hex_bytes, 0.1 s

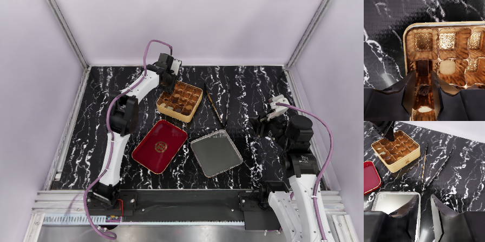R 263 691 432, -41 25 88, 91 0 42, 22. L -65 881 716, 23 83 50, 91 0 -42, 24. Camera 938, 0 86 52, 100 0 0

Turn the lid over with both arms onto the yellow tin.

7BE7FB81F80178E80AC0186E80974B7DE84C7FABAD
